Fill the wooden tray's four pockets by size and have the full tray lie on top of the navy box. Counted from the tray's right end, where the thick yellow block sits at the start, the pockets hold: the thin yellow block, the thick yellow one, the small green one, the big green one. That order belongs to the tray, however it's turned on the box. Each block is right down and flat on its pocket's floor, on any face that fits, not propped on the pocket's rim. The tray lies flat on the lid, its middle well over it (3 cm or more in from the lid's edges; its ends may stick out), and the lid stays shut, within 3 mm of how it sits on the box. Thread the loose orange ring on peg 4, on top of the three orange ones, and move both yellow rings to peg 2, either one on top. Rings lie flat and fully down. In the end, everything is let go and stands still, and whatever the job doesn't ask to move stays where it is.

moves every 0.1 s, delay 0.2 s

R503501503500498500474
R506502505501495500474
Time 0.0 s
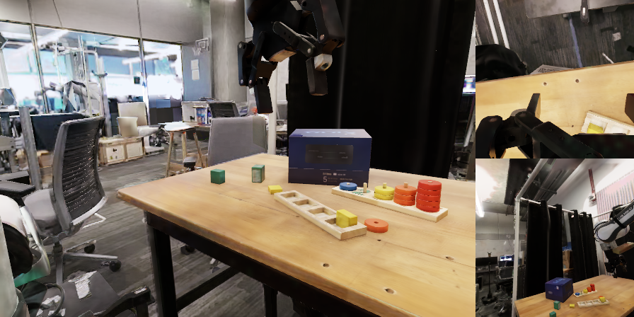C511 R515504339509596475443525578083e414416285

R514505514502488501476
R522508521503482501485
R533513532504474502494
R541516540504468503500
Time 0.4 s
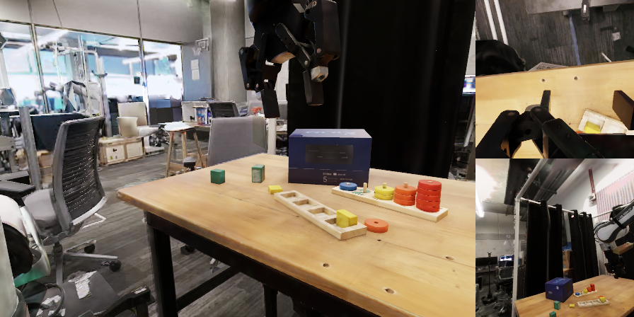C511 R516505341510597477439525575060e415416285

R552519549504460505500
R560521556504455506500
R566523561504451507500
R569525565503450508500
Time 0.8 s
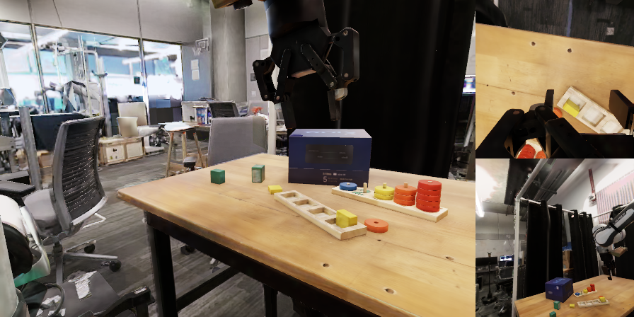C511 R524509350514598485420520557057e423413288

R570526567503449509500
R571527569502449509500
R572528569501449509500
R572529569501449508500
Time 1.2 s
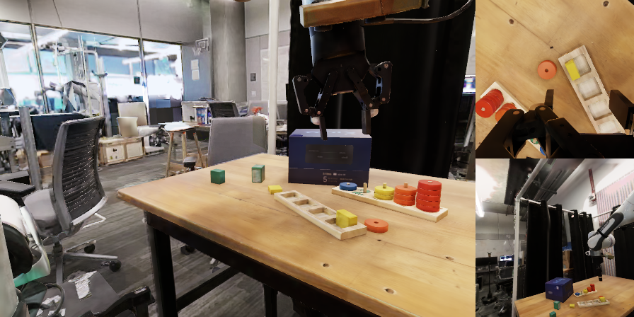C511 R543517368511599496401511505057e446412302

R567530565500454507500
R562530560498459507500
R552529551498471506500
R545528544499481505500
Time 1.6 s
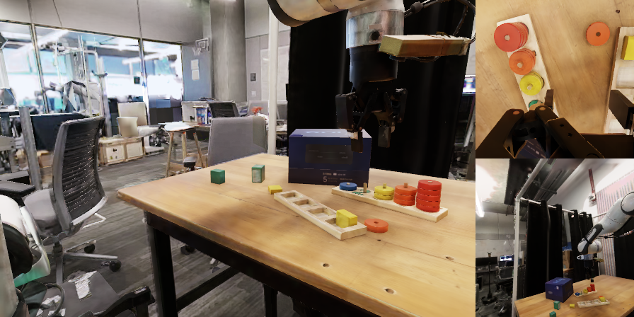C511 R559525384506600501408505461057e464417318

R531523531500490504500
R521518520501494503500
R512509512501497503500
R506500508502498502500
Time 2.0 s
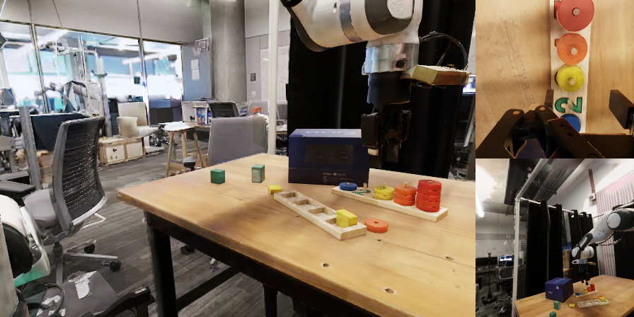C511 R571535396502600499420501440057e478428331

R503495506
R502493505
R501494505
R500495504
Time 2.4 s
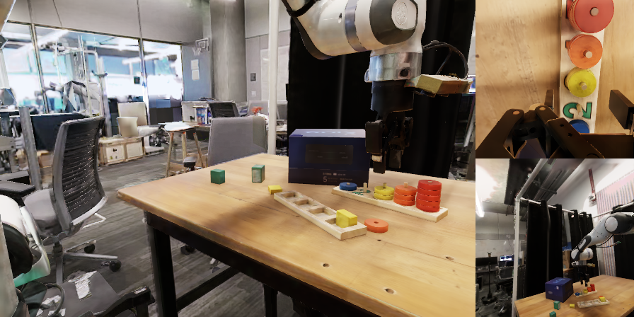C511 R574538397502600498421500439057e481431334

R500496503
R500498502
hold
hold
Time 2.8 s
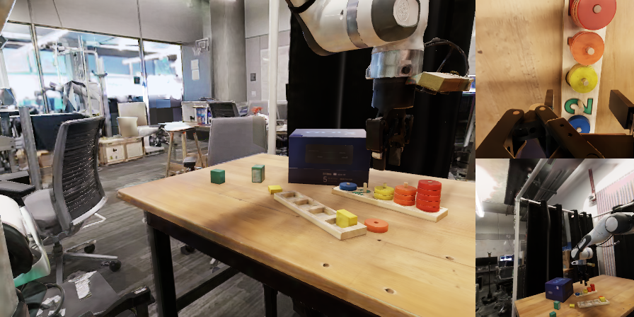C511 R574537398501600500421500438057e481431333

hold
hold
hold
hold
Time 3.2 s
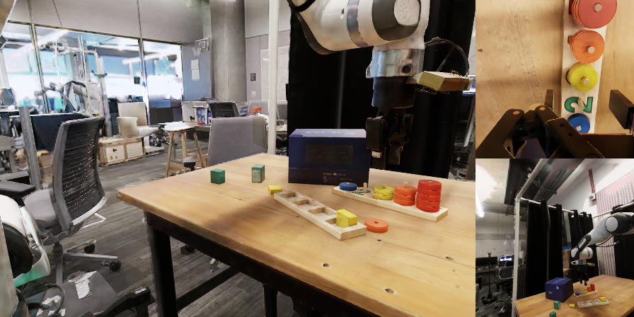C511 R574537399500600500421500438057e481431333

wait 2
R500503498
R498507496
R496517494
R494526491
R495530493500501499500
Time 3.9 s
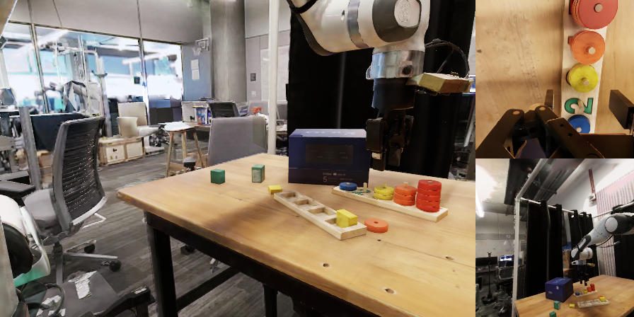C511 R574538398500600500421500438057e482432334

R497530495
R498524498
R499519499
R499514500
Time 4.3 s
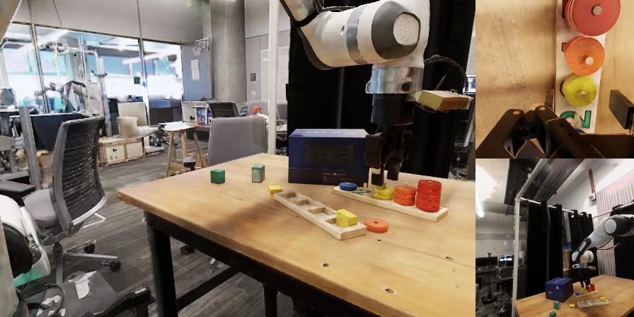C511 R573545396498600499421498438057e483433335

R499510500
R499507500
R499504500
R499503500
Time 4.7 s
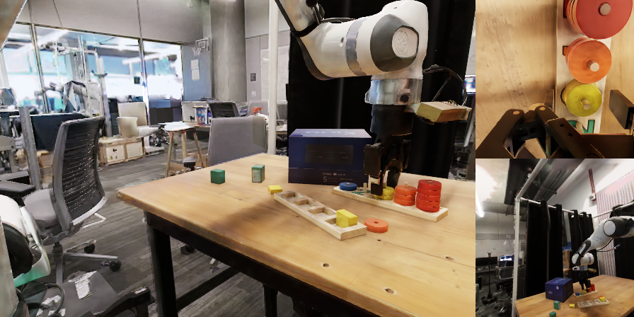C511 R573550396498600498421498438057e484435336

R499502499
R499502499
R498501499
R497500499
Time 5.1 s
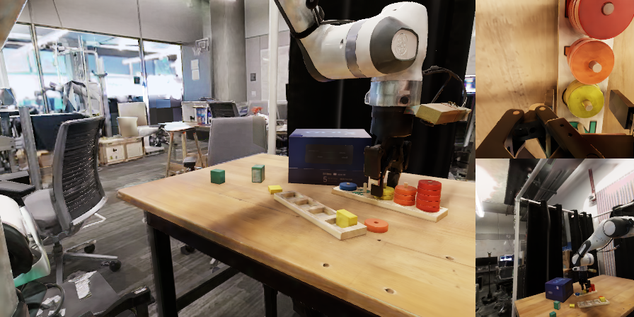C511 R573550397499600499421499439057e484435336

R497498499
R497496499
R498496499
R499497499
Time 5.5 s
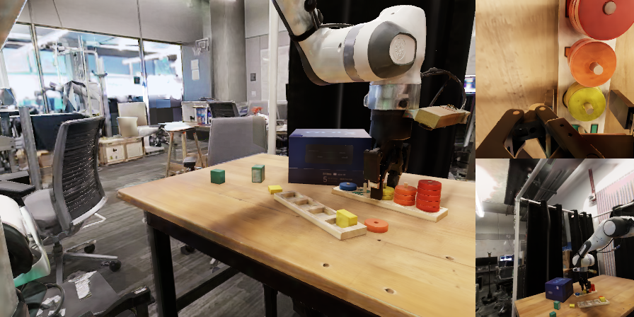C511 R573551397500600500421500439057e484435335

hold
hold
hold
hold
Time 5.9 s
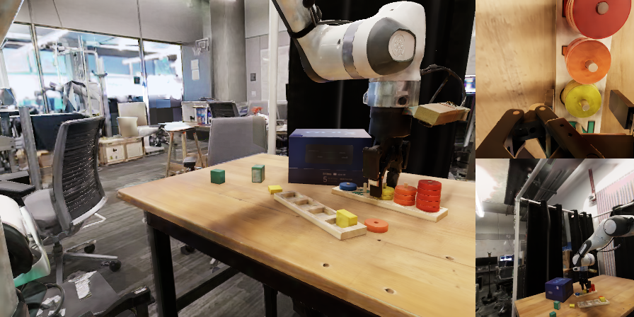C511 R573550396500600500421500439057e483434335

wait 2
R501501501500500500460
R501501501500500500460
R501501500500500500460
R501501500500500500460
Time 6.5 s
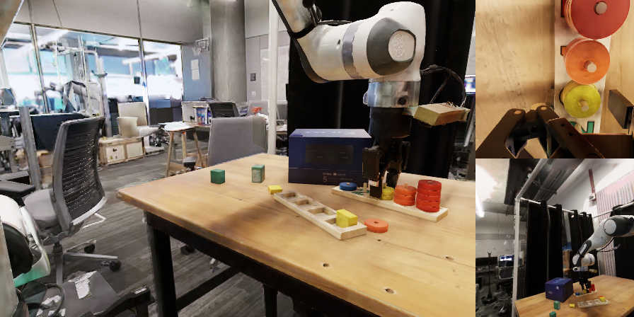C511 R572550396500600500421500439051e483434335

R501501500500500500463
R501501500500500500464
R501501500500500500464
R501501500500500500464
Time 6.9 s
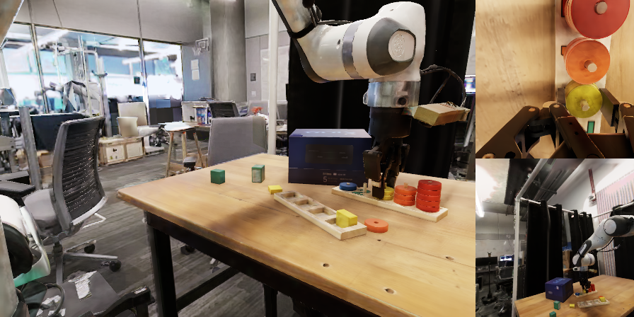C511 R572550396500600500421500439036e483433335

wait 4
R499497499
R498494498
R497486498
R496479498
R496466498
R494456498
R487459505
R482466513
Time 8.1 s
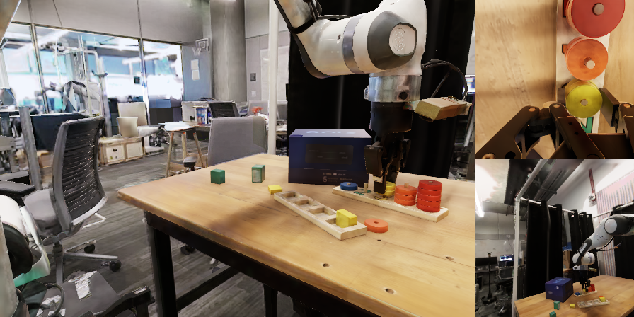C511 R573548396501600501421501439036e483433334

R479484518
R480500520497500502490
R485510514497500501490
R491514508496500501490
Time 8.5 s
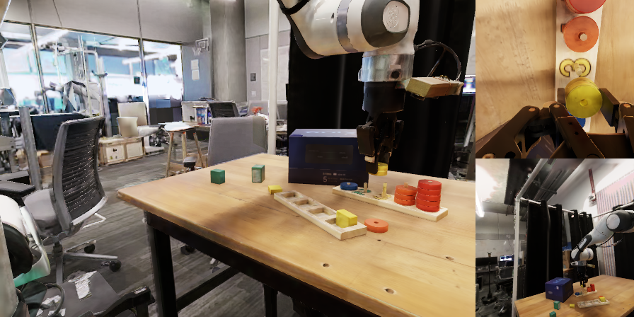C511 R570538401501600503420502439036e480430332

R496513503497499500490
R500511502
R502507502
R502504503
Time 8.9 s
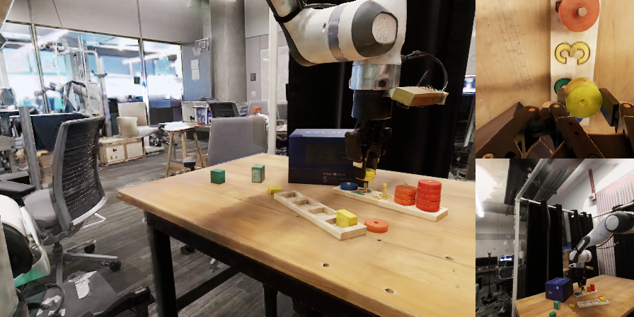C511 R566543404499600502420500440036e480431334

R502502503
R502501503
R502500502
R502499502
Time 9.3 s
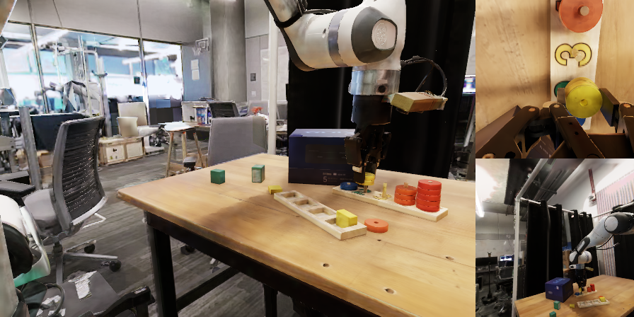C511 R566545404498600501420500440036e481431335

R502499502
R502499502
R502499502
R502499502
R502499501
R502499500
R503499499
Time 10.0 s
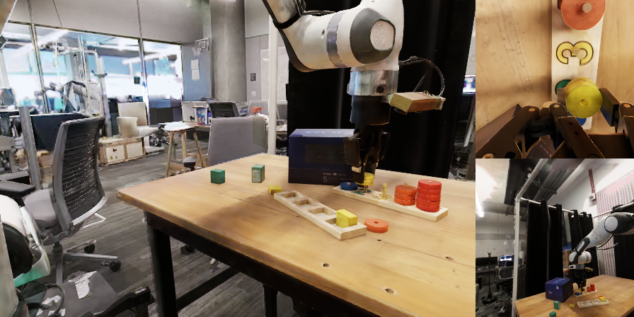C511 R566545405499600501421500439036e480432335

R503500499
R502500499
hold
hold
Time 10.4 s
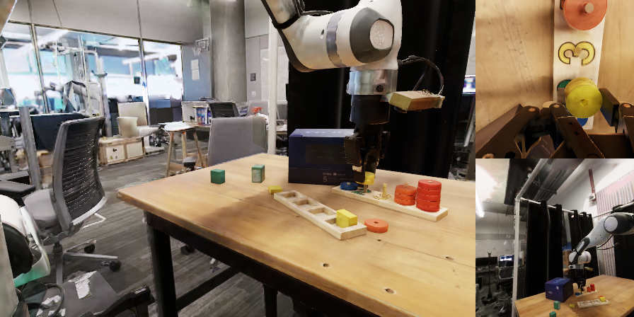C511 R566544405500600500421500439036e480432335

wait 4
R500500500
R501500500500501501490
R501500501
R501500501
hold
hold
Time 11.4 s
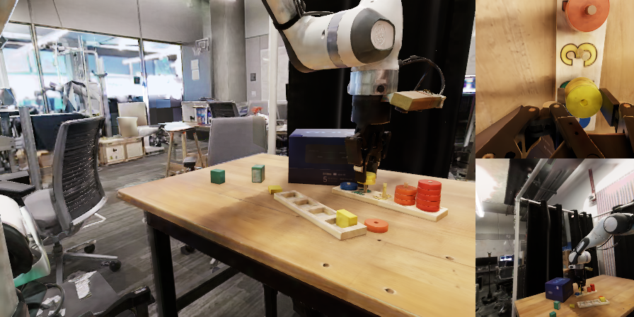C511 R567545405501600500421501439036e481432336

hold
hold
hold
hold
hold
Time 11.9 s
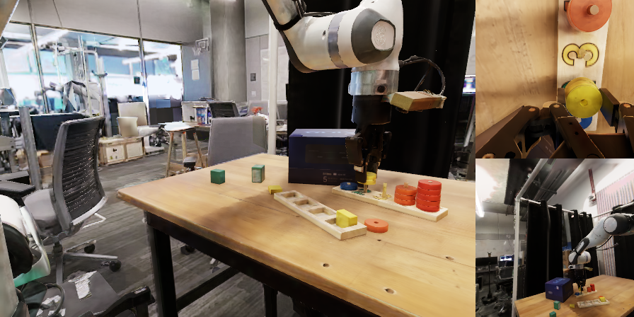C511 R567545405500600500420500439036e481432336

hold
hold
hold
R500501500
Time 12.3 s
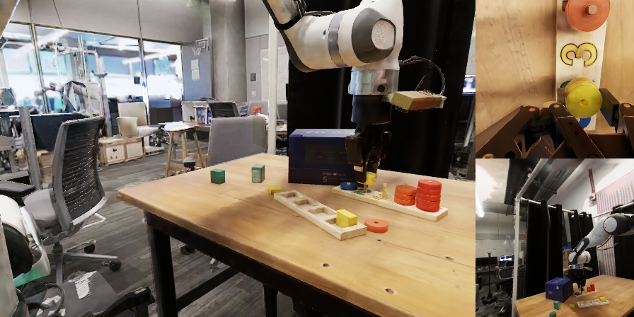C511 R567545405500600500421500439036e481432336

R500502500
R500503500
R500503500
R500503501
R501504501
R501505501
R501506501
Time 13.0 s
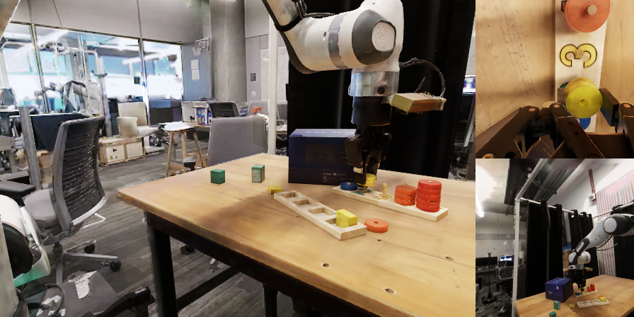C511 R567545405499600499420499439036e481433336

R501507501
R501508502
R502509502
R502507503
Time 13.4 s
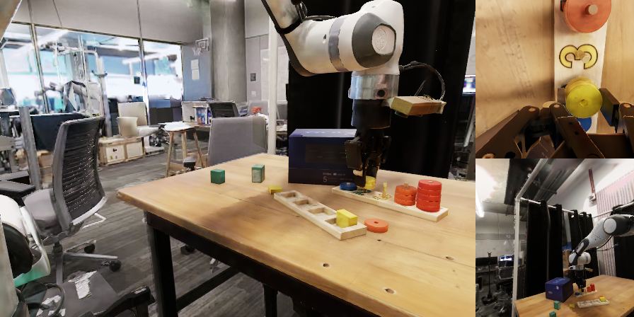C511 R567547404499600499420498439036e482433337

R503504503
R503502504
R503501504
R503501504
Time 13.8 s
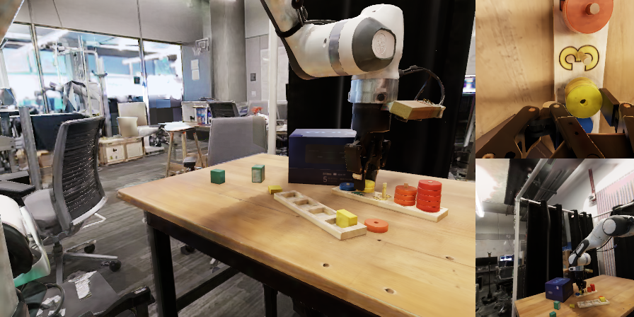C511 R566549404498600498420497439036e482434337

R503501504
R502501503
R501501502
hold
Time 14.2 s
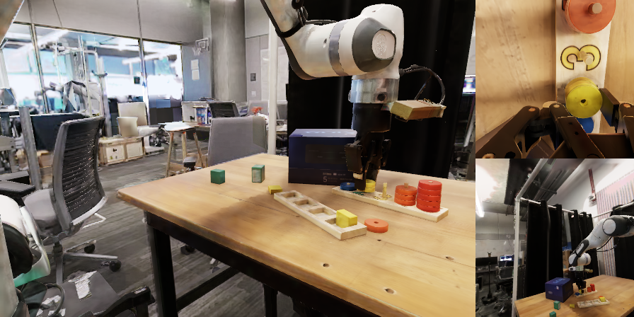C511 R567549405499600499420499440036e482434337

hold
R498501499
R498500499
R498500499
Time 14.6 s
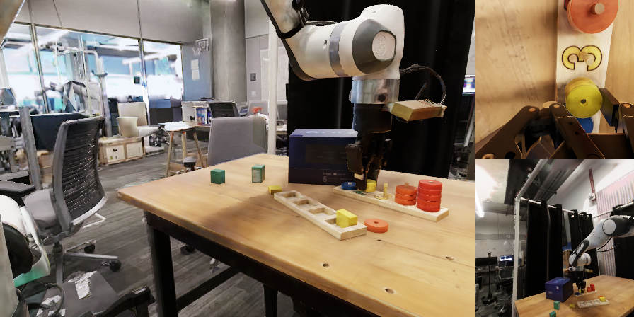C511 R568549405500600500420500440036e482434337

R498500499
R499499499
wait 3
R499499499500500500522
R499499499500500500522
R499499499500500500522
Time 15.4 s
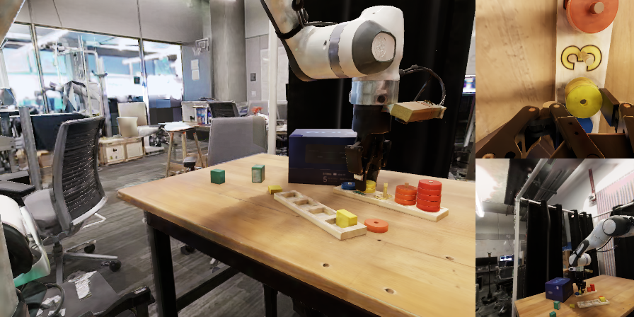C511 R567549405500600500420500440036e482434337

R499499499500500500516
R499498499500500500508
hold
hold
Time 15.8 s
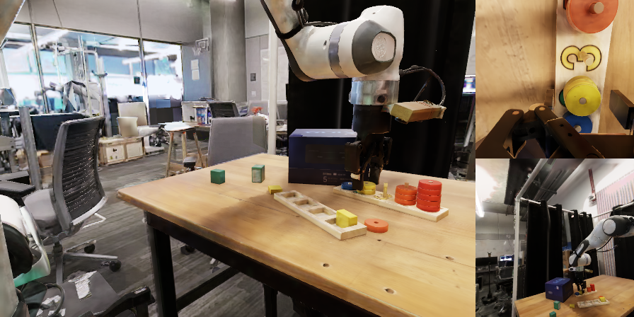C511 R567549405500600500420500440058e482434337

hold
hold
hold
hold
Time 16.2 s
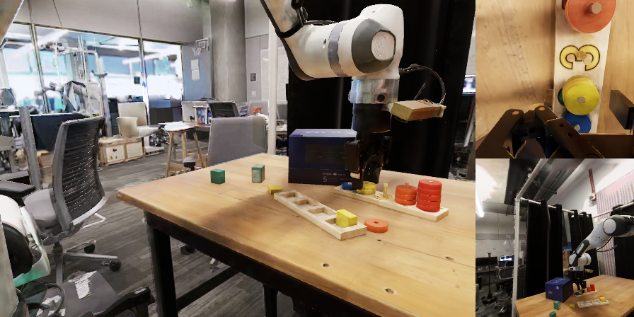C511 R567549405500600500420500440058e482434337

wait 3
R501496499
R502491498
R502481489499498500500
R500473481499497500500
R494474465499486500500
R487478451498475501500
R479486437498464501500
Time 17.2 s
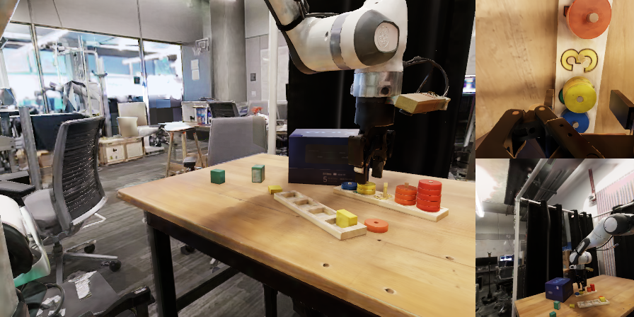C511 R568544403501600502422502438058e481431334

R474492428497456501500
R473498428498455500500
R474502432498456498500
R478511445499466498500
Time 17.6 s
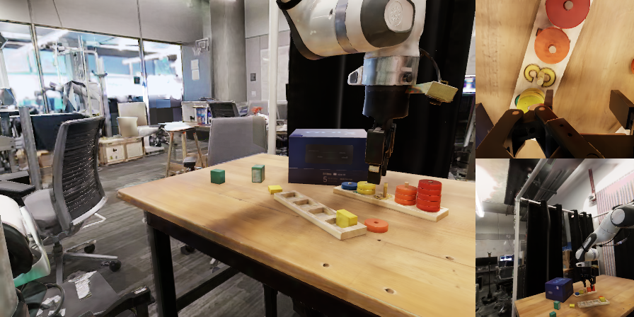C511 R565540386498600501448500414058e476425325

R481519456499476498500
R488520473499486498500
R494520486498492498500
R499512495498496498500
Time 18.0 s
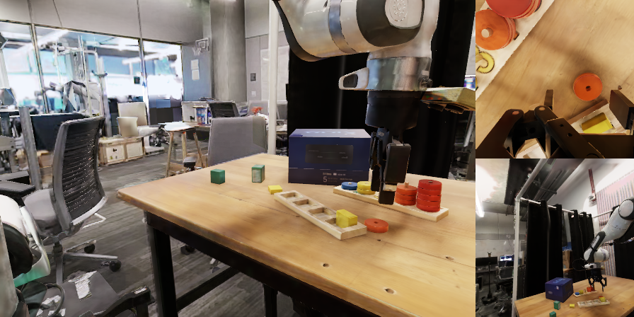C511 R558544370498600501479501402058e471419318

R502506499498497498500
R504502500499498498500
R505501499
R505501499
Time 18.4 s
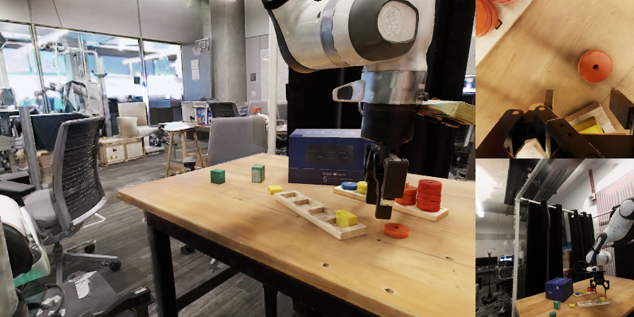C511 R556548368498600501483501401058e470419317

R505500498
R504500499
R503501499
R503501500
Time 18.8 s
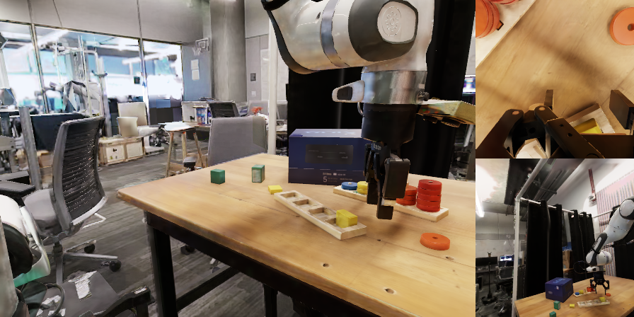C511 R557548368499600501484501401058e470419317

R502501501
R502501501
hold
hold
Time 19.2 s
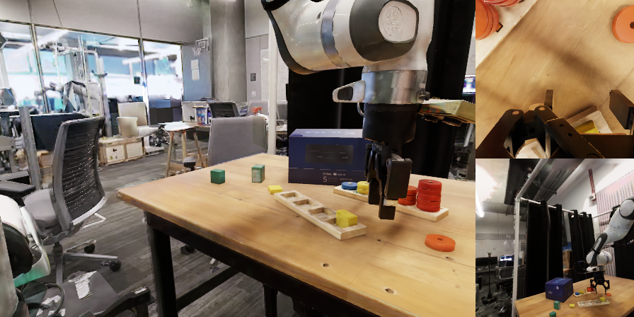C511 R557548367500600500485500401058e470419317

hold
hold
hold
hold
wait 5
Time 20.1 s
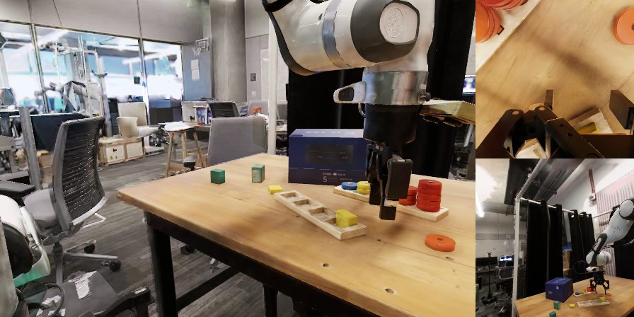C511 R558548368500600500484500401058e471419318

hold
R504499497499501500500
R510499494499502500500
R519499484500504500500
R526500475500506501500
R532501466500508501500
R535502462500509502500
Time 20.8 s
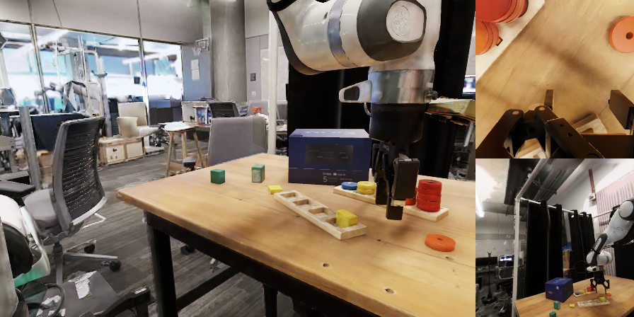C511 R561548366501600500481500402058e472420317

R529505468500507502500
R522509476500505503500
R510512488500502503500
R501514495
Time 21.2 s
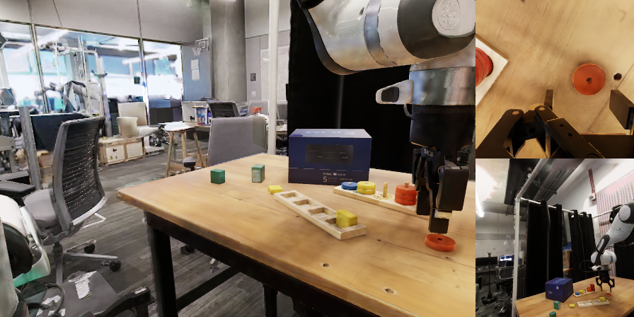C511 R571548354502600500472500404058e476422316

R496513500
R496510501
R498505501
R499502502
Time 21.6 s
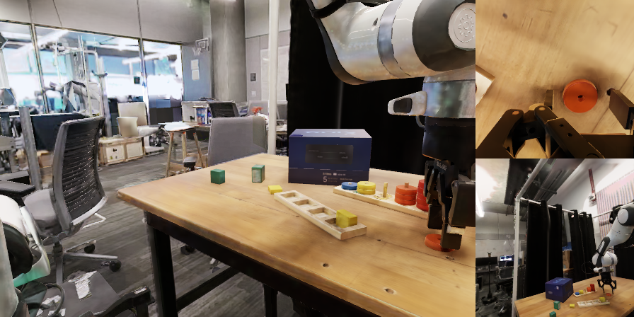C511 R573553352500600498470499405058e480424316

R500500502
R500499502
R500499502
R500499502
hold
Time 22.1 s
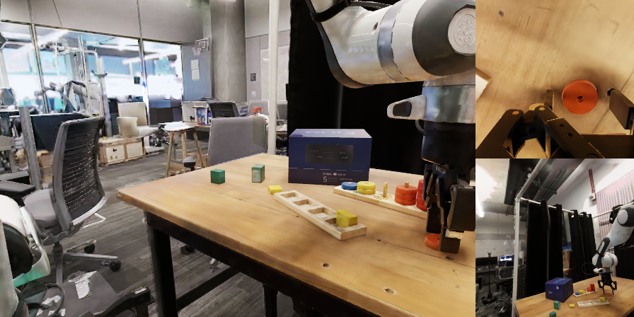C511 R572554352500600498470498405058e480424317

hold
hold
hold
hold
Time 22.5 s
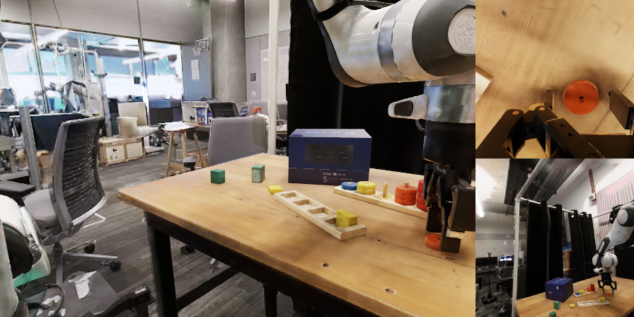C511 R573553352500600500471500404058e480424317

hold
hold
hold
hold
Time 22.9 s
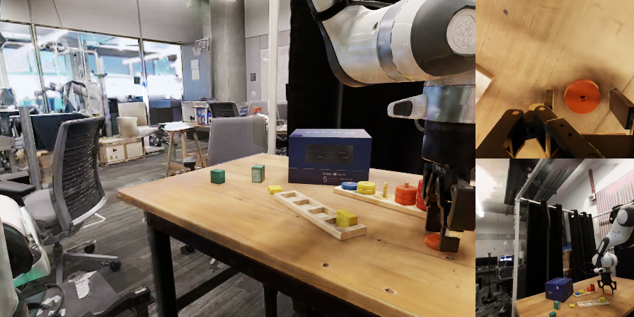C511 R573553352500600500471500404058e480424317

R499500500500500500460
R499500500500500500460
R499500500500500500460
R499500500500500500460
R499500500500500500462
